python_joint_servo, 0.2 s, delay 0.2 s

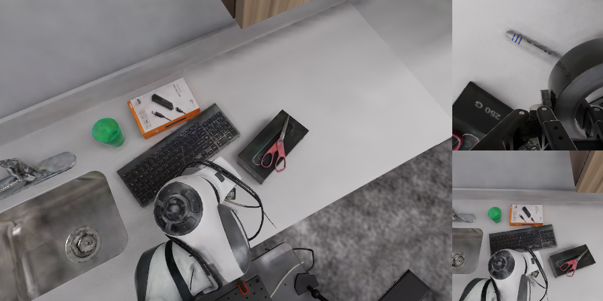R joints -8 -15 -12 -155 -22 153 30, 425 -155 90, 17 -18 -97, 51 85 -7, 25. Camera 302 -132 776, 28 -15 -95, -48 -88 0
arm.servo_j([-0.138, -0.257, -0.204, -2.707, -0.382, 2.668, 0.517])
arm.gripper.move(0.025)

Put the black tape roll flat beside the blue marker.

arm.servo_j([-0.012, -0.397, -0.290, -2.930, -0.322, 2.766, 0.273])
arm.gripper.move(0.000)
